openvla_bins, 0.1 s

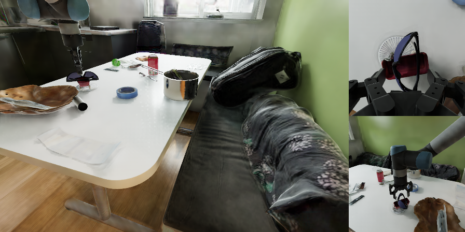R -443 -217 799, -4 86 50, 41 47 -78, 72. Camera 330, 4 -86 -50

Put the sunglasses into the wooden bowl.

128 131 129 128 128 128 217
